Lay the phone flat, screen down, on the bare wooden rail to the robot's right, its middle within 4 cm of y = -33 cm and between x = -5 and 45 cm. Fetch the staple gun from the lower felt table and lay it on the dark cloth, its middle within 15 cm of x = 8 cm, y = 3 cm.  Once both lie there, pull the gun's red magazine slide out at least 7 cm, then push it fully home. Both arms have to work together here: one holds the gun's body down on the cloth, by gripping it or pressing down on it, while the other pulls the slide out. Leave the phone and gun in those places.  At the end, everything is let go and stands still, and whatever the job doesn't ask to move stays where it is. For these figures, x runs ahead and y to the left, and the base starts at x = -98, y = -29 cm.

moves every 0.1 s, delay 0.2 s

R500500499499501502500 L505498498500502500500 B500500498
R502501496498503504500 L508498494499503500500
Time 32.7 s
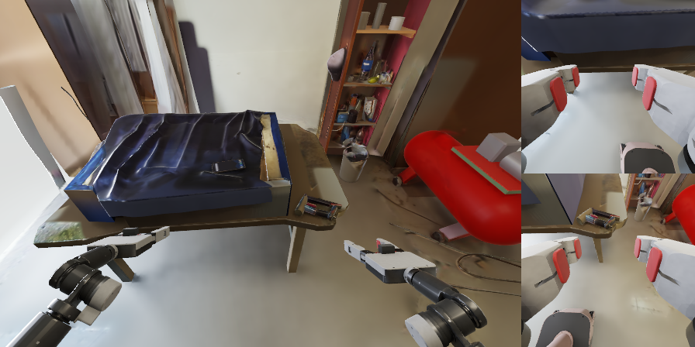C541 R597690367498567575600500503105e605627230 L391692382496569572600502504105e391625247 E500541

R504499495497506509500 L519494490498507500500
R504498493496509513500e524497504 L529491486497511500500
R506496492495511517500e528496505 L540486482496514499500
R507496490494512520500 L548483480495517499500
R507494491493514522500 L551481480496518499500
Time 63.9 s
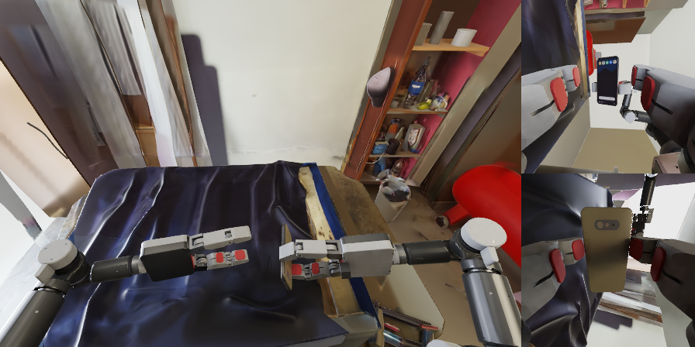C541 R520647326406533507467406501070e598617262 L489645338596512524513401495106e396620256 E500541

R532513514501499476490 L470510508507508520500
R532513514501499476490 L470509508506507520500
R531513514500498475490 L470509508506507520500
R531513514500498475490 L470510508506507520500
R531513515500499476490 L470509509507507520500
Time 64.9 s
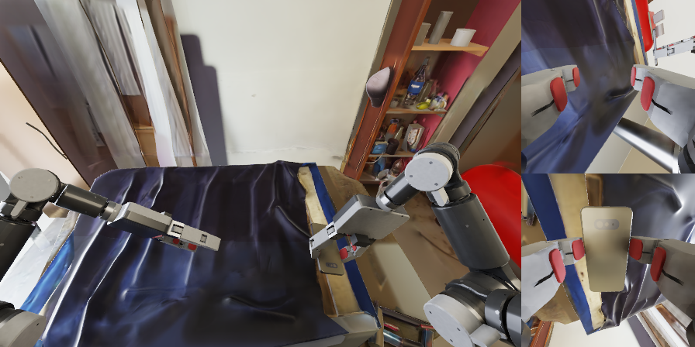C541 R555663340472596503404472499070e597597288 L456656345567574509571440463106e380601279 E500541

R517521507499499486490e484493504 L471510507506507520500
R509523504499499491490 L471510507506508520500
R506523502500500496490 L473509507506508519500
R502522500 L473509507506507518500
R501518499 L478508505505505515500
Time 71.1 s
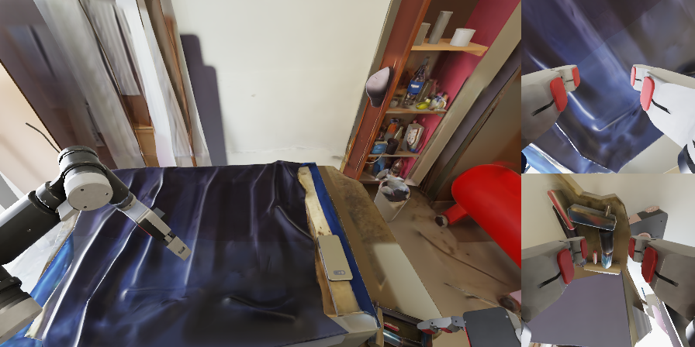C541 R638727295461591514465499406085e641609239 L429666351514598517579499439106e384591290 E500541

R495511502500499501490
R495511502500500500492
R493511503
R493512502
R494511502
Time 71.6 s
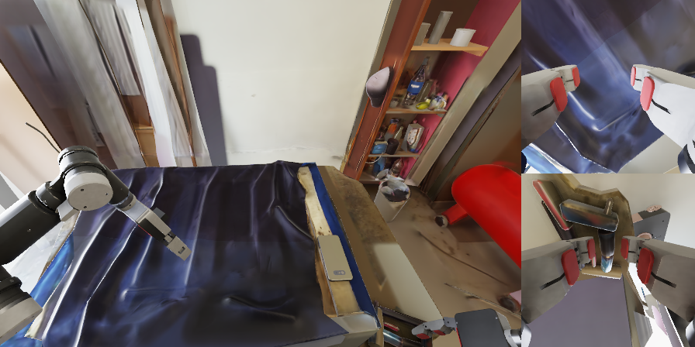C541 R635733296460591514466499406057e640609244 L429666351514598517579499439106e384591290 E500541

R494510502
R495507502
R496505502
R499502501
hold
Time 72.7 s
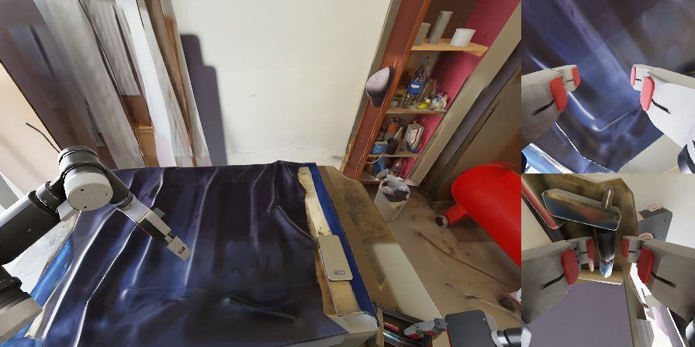C541 R632738297460591514466499406058e638610248 L429666351514598517579499439106e384591290 E500541

hold
R500501501
R500502500
hold
R500502500
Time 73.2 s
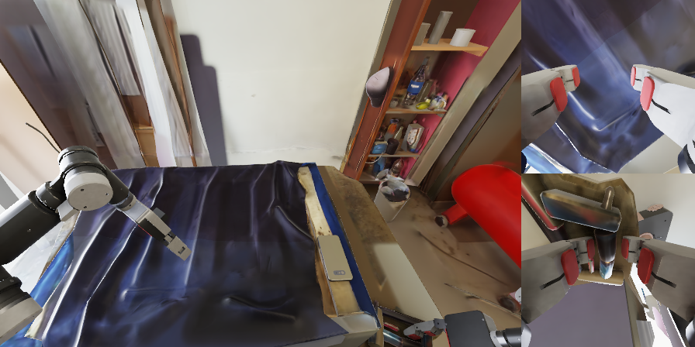C541 R632739297460591514466499406058e638609250 L429666351514598517579499439106e384591290 E500541

R500503501
hold
R500501500
R500502500
R500502500
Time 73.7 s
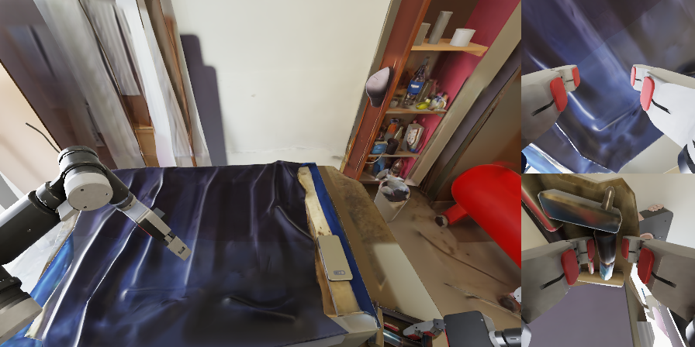C541 R632740297460591514466499406058e638609252 L429666351514598517579499439106e384591290 E500541

R500500500
hold
hold
hold
hold
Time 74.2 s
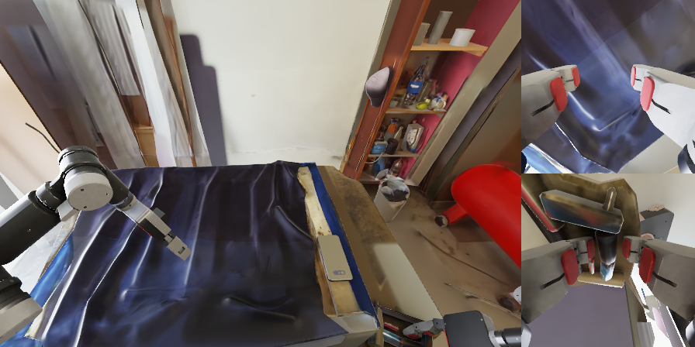C541 R632741297460591514466500406058e638608252 L429666351514598517579499439106e384591290 E500541

R500502500500500500487
R500503500500500500487
R500500500500500500500
R500500500500500500500
R500503496
R500501498
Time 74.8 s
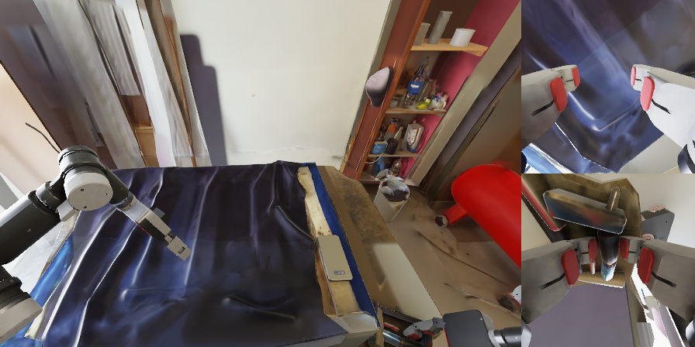C541 R632741298460591514466500406046e638608253 L429666351514598517579499439106e384591290 E500541

hold
R501497501500500500460
R502493503500500500460
R504485504500500500476
R506479506500499500492
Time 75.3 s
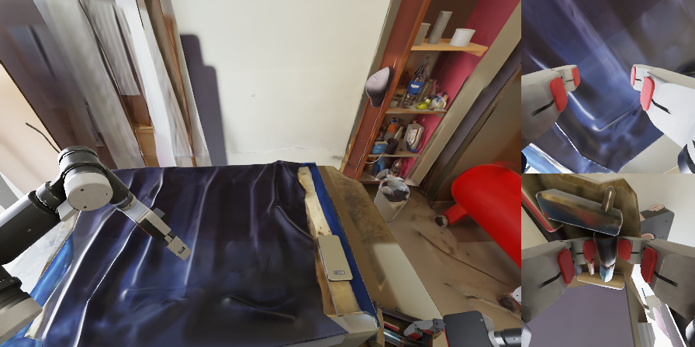C541 R632740297460591514466500406022e639608252 L429666351514598517579499439106e384591290 E500541

R507477508
R507474508
R508475508
R508478508
R505484505
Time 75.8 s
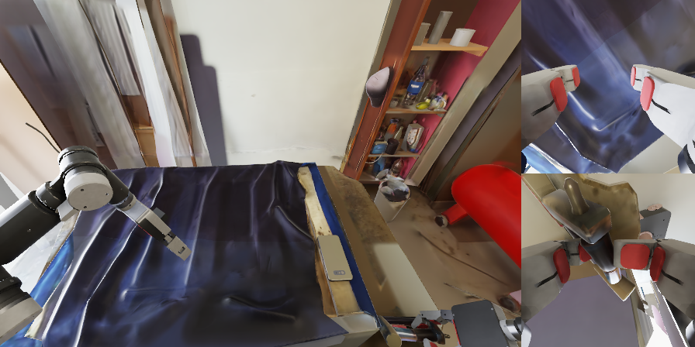C541 R635728301460591514466499406000e641608246 L429666351514598517579499439106e384591290 E500541

R503490504
R501495502
hold
hold
hold
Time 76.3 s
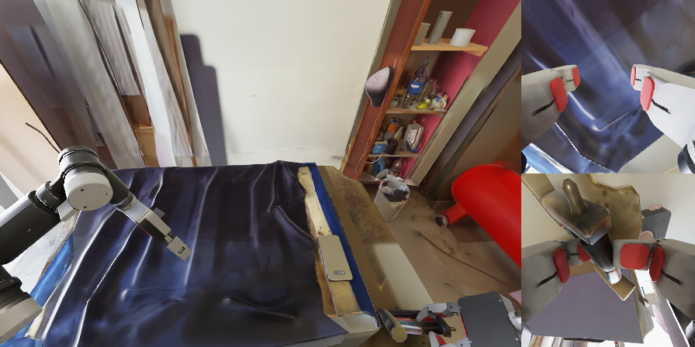C541 R637722303460591514466499406000e643607245 L429666351514598517579499439106e384591290 E500541

R500495501
R500490502
R499480505500500498500
R499471507
R498460509500499498500
R498452511499499497500
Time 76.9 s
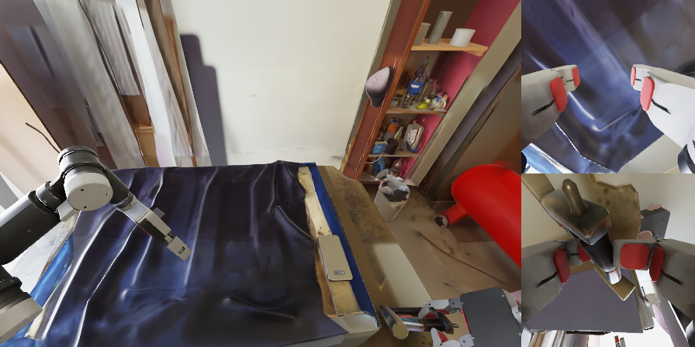C541 R637715304461591513466499406000e643607243 L429666351514598517579499439106e384591290 E500541

R498450513500500497500
R499448514500500497500
R498448513500499497500
R498448514500499497500
R499448514500500497500
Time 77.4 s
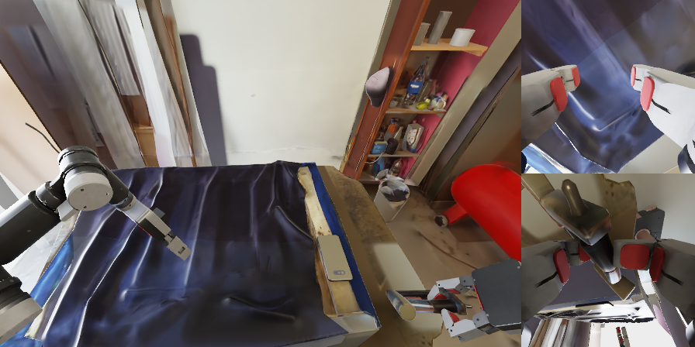C541 R635689309465593511466499406000e647603244 L429666351514598517579499439106e384591290 E500541

R499447514500500497500
R497449514e506479527
R495450515500499498500e504477528
R486459515
R479468513500500498500
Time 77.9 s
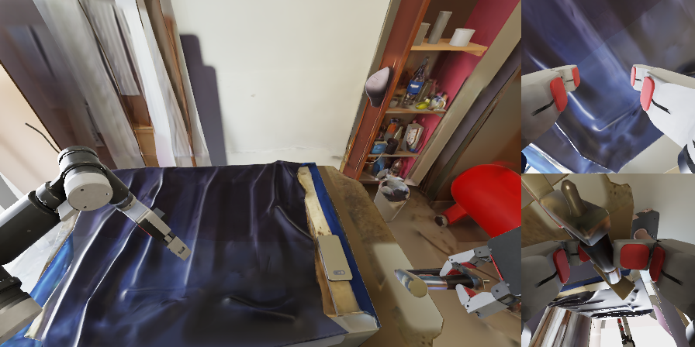C541 R633661315469595509466498406000e651593255 L429666351514598517579500439106e384591290 E500541

R468481512501501499500
R459490513
R451498511500500501500
R447502511501500502500
R446503511
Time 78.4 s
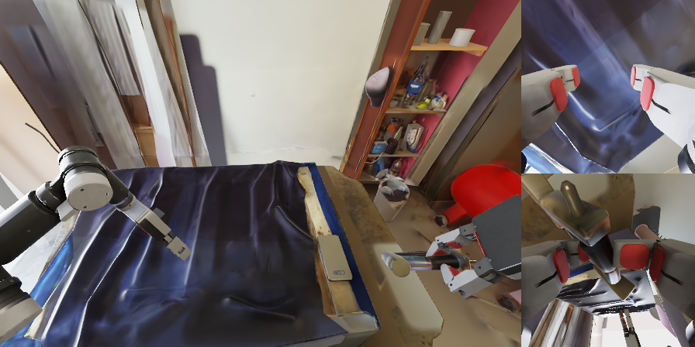C541 R617649322472595510465499406000e649589266 L429666351514598517579500439106e384591290 E500541

R447503511501501501500
R446503511
R446504511501500502500
R446503511
R446503510500501502500e465509519
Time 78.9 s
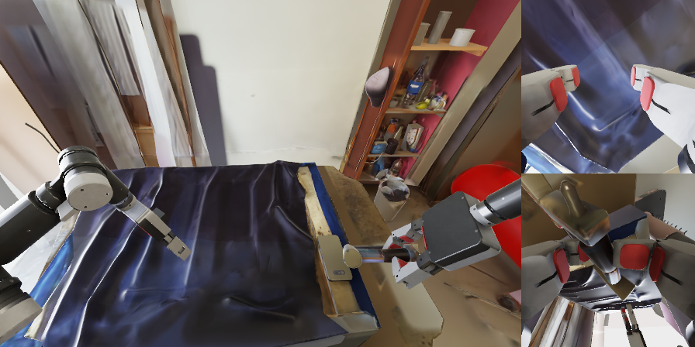C541 R589651328470595512463500407000e637594276 L429666351514598517579500439106e384591290 E500541

R446503510e463509517
R445503510501500502500
R445503510
R446503510501501501500
R446502510
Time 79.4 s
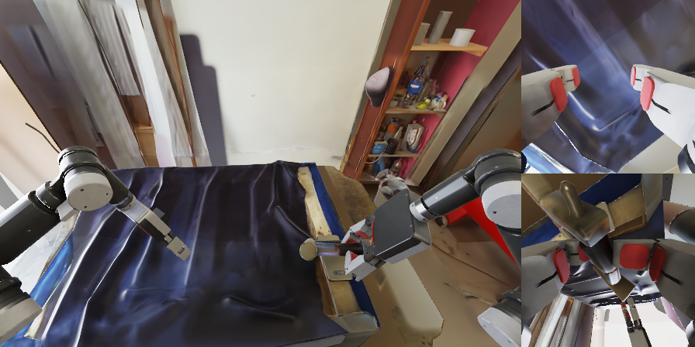C541 R560653334467594513461499408000e619597284 L429666351514598517579500439106e384591290 E500541

R446503510501500502500
R446502511501501502500
R446503510500501502500e459496505
R445502510e458494503
R446502509501501501500
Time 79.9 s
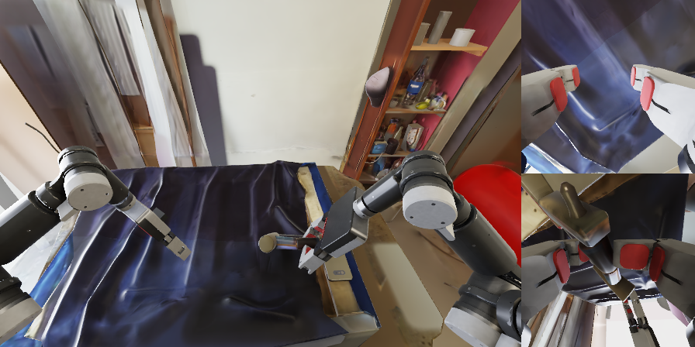C541 R531655340466593515459500409000e601596290 L429666351514598517579500439106e384591290 E500541

R447503509
R449504509501500502500
R458508508
R466512506
R478518502500501500500
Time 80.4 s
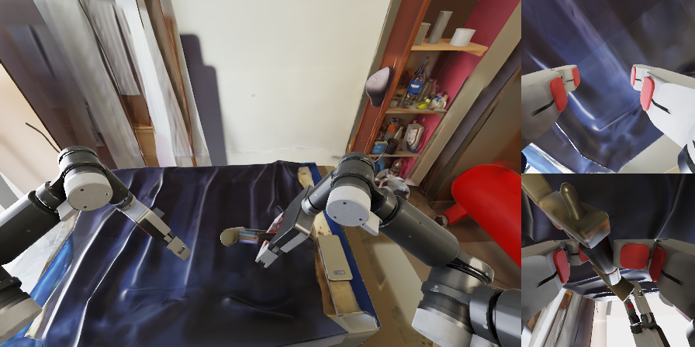C541 R503658345463591517457500410000e582591291 L429666351514598517579500439106e384591289 E500541

R487521499
R493523496
R496523493
R495521490
R495518489
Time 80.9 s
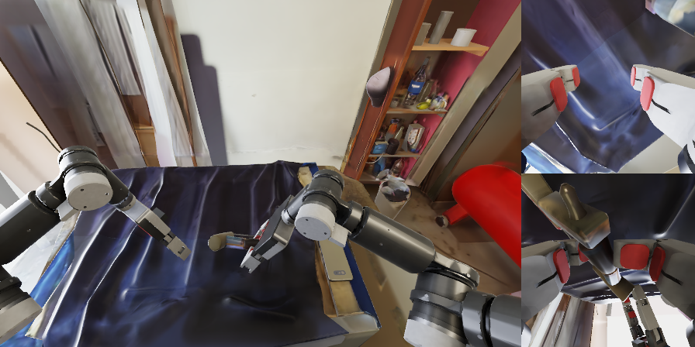C541 R494669345463591518456500410000e575591288 L429666351514598517579500439106e384591290 E500541

R494515489
R494514489
R495512489
R495511490
R496510492
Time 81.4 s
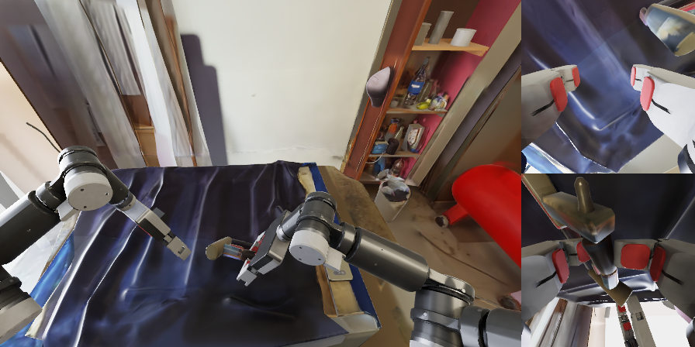C541 R491677340463591518457501410000e575597285 L429666351514598517579500439106e384591290 E500541

R497509493
R498507494
R499505496
R499504497e496505493
R499503498e496505493
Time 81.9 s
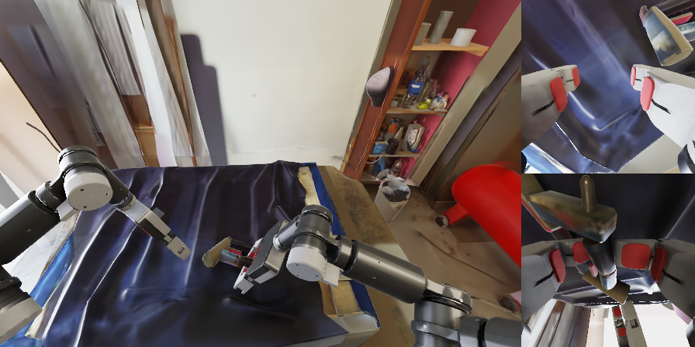C541 R489681337463591519458501409000e575600282 L429666351514598517579500439106e384591290 E500541

R499501498
hold
hold
hold
hold
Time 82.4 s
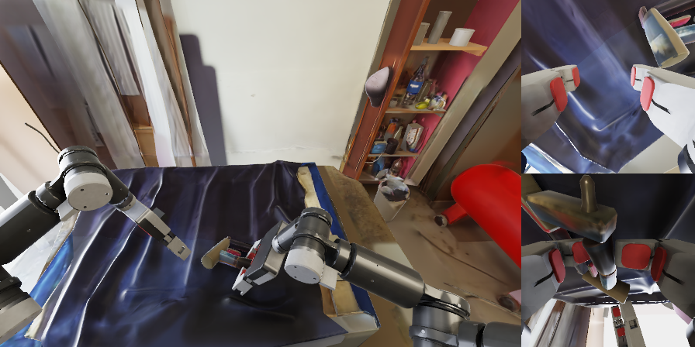C541 R488681337462591519458501409000e574601281 L429666351514598517579500439106e384591290 E500541

R499497499500500501540
R499492499500500501540
R500491500500500500529
R499491500499500500512
R499490501
R499490501
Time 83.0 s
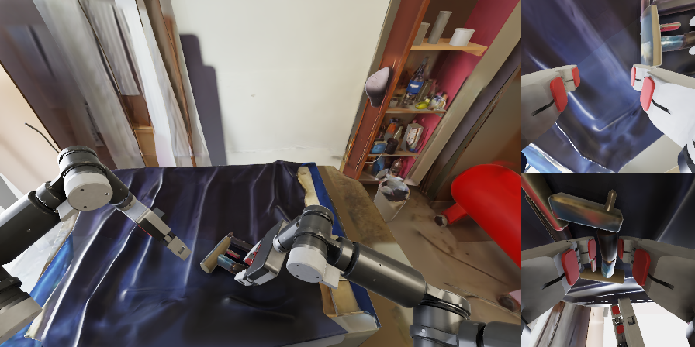C541 R488679336462591518458500409053e574601281 L429666351514598517579500439106e384591290 E500541

R501492499
R503493498
R507489497
R509485496
R515485498501499502510 L504501497
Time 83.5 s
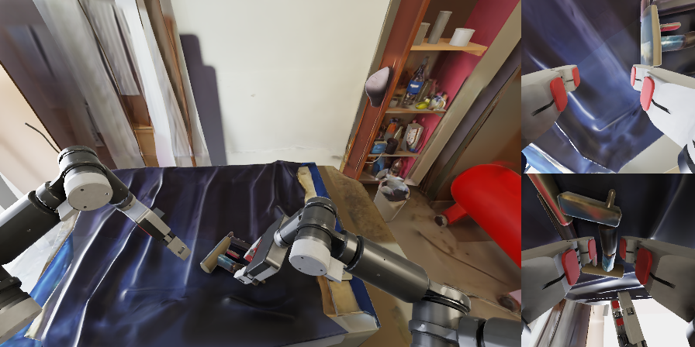C541 R489674335462591518458500409053e574600282 L429666351514598517579500439106e384591289 E500541

R521486500501497503509 L507501495
R527493505501494505511 L515501491500498500500
R532499510502493507511 L523502487500497500500
R538504513502492507514 L530503483500497500500
R540507514503490508512e541510493 L534503481500497500500
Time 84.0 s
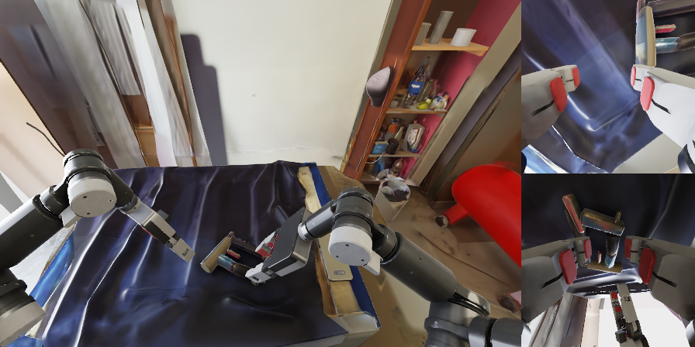C541 R500667336455588516464499407071e586604282 L434666348513598517581500441106e387592289 E500541

R541507516503491509514e538506493 L536503479500497500500
R540507515502491509511 L536502479500496500500
R535506513501492507511 L532502482
R531505512501494506508 L527502485500498500500e528511492
R521504509501496504505 L519502490e524510492
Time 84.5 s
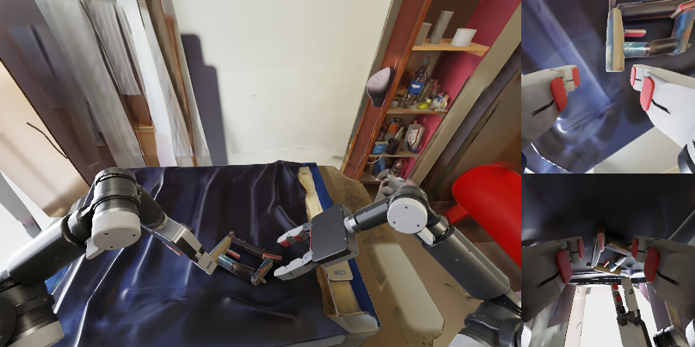C541 R520671343439579509484499401099e606607280 L452667338512598518585500447106e399597288 E500541

R514503506500498502500 L513501492
R506501502 L505500496
R501500501
hold
hold
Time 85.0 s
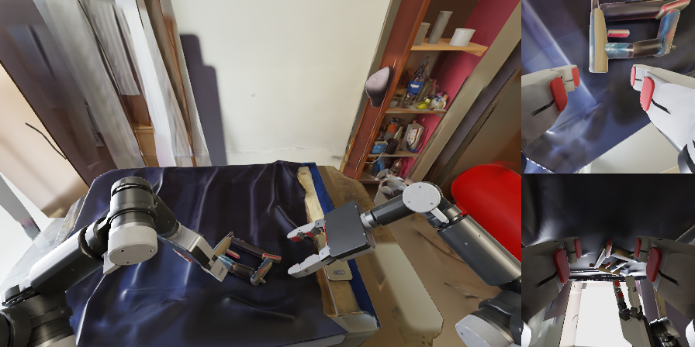C541 R528672346434575506490500400106e612603282 L459668334511598518585500448106e407600286 E500541

L499503502
L498506503
L495511505500502500491
L492515507500504500491
L491516508500503500491e498509493
L492517508500502500492e501509492
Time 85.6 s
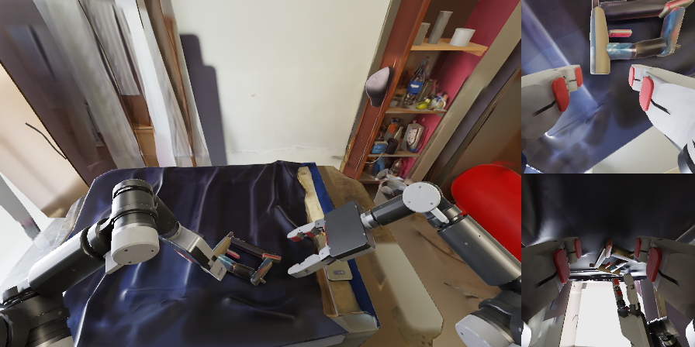C541 R528672346434575506490500400106e612603282 L458671336512598519584500446096e405601285 E500541

L497516504499501500495
L499513503500501500495
L500511503500501500496
L500511501500500500495
L500508501e506505495
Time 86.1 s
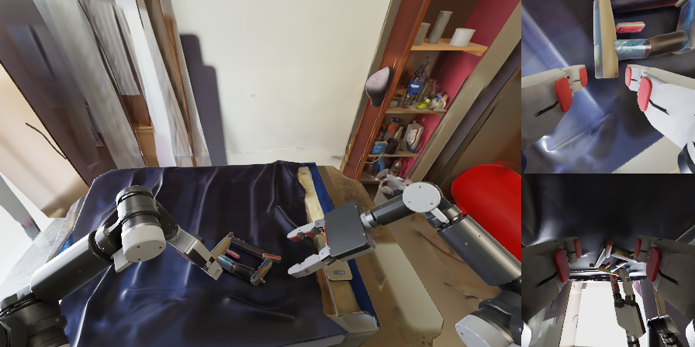C541 R528672346434575506490500400106e612603282 L456679339513598518582500443077e404604283 E500541

L500505500e507504496
L501503500499500500484
L500502500500500501484
L500500500500500500485
L500500500500500500486
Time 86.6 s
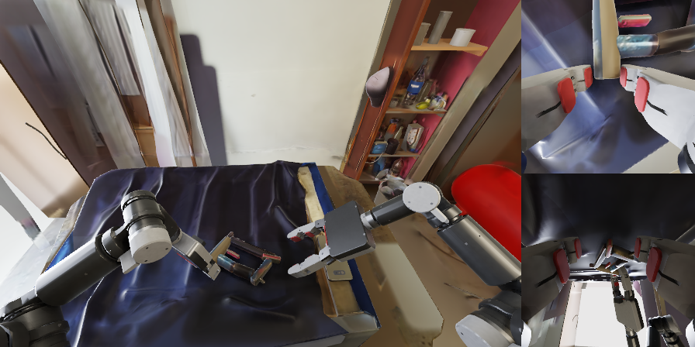C541 R528672346434575506490500400106e612603282 L456682340512598518582500443059e405605281 E500541

L500501500500500500508
hold
hold
L500500500500500500505
hold
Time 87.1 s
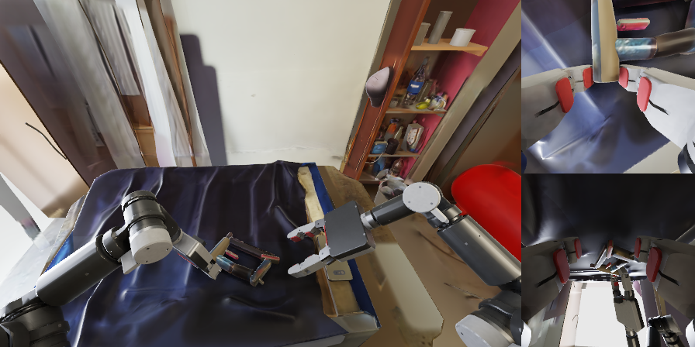C541 R528672346434575506490500400106e612603282 L456682339512598518582500443045e405606281 E500541

hold
hold
hold
L500501500500500500487
L500501500500500500487
L500502500500500500478
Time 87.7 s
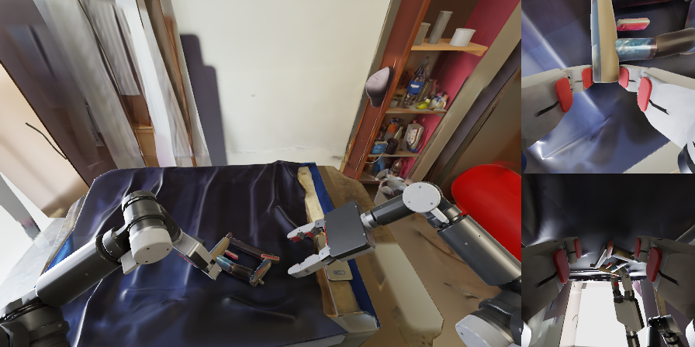C541 R528672346434575506490500400106e612603282 L456682339512598518582500443037e405606281 E500541

L500502501500500500478
L500502500500500500485
L499503500500500500488e505504496
L500502500500500500488e505504496
L501501499500499500488
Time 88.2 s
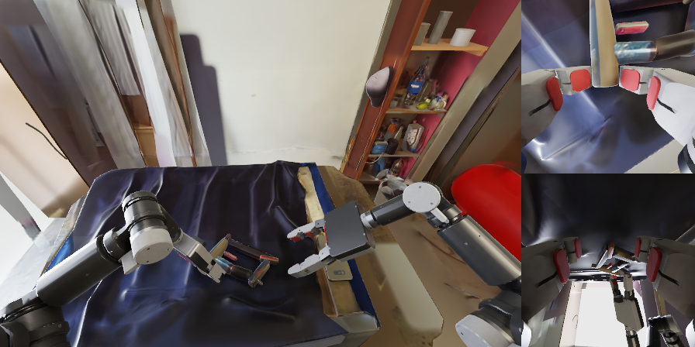C541 R528672346434575506490500400106e612603282 L456683340513598518582500443018e405606281 E500541

hold
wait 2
L499501500
L500502500
L500503500
L500500500
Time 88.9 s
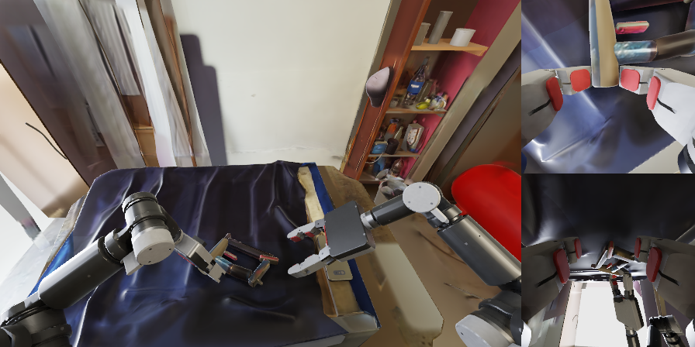C541 R528672346434575506490500400106e612603282 L456683340512598518582500443018e406607280 E500541

L500500500
hold
L499500500
hold
R498501500500501502493
R496503499501501505493
R492506497501501509479
R489508496501502512481
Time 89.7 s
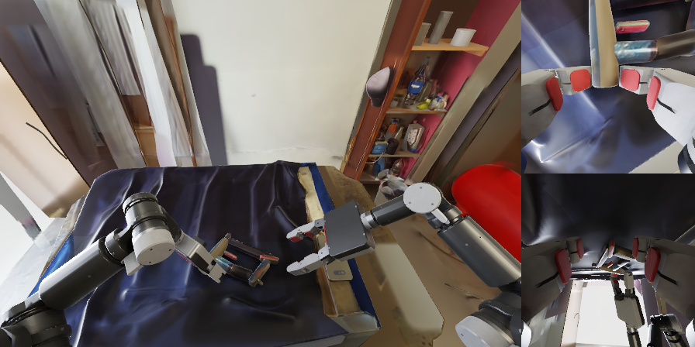C541 R527672346432573507489500401098e613604281 L456683340513598518582500443018e406607280 E500541

R487510496501502513476
R486511496501502514480
R487510496501502513481
R487509496501502513482
R487508497501502510492
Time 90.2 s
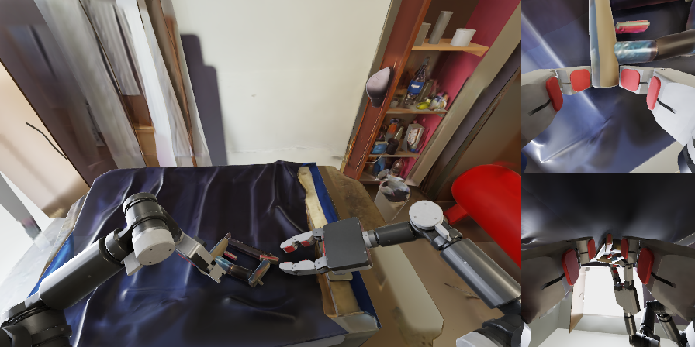C541 R521676345417555511487500401048e613610274 L456683340513598518582500443018e406607280 E500541

R488506499500502506493
R490504501500501504500
R491503501
R491503501500500501500
R491503501
